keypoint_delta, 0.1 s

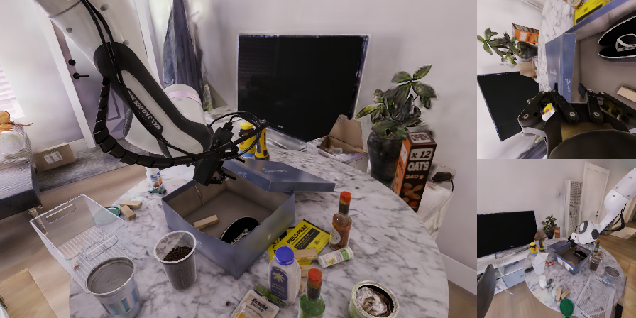R -32 395 678, 64 63 44, -50 77 -39, 54. Camera 578, -3 47 88, 100 7 0

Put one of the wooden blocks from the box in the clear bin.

R477475501509523460496508476
